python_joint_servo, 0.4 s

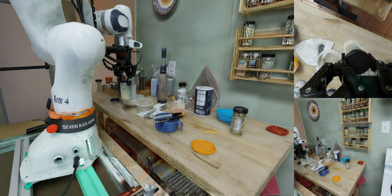R joints 19 -27 19 -160 10 133 6, 282 203 162, -2 -2 -100, -37 93 -1, 50. Camera -90 -485 308, 57 77 -28, 80 -60 0
arm.servo_j([0.325, -0.475, 0.324, -2.794, 0.183, 2.318, 0.098])
arm.gripper.move(0.050)

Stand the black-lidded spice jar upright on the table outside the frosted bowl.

arm.servo_j([0.332, -0.376, 0.348, -2.855, 0.213, 2.501, 0.132])
arm.gripper.move(0.010)
